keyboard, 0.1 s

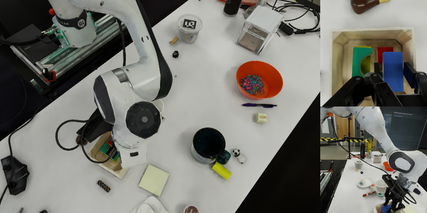R -143 696 243, -32 93 20, 51 -1 86, 40. Camera 764, -1 88 47, 100 1 0

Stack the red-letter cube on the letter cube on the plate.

> r15 w6 k1 e1 l1 x1
